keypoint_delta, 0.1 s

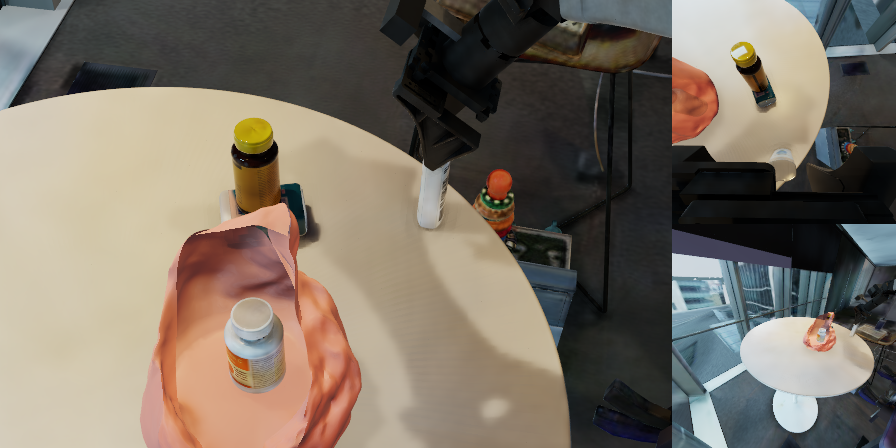R 111 700 752, -55 83 13, 24 0 97, 73. Camera 818, 0 74 67, 100 0 0

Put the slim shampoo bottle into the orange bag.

R497514497501503500506502508
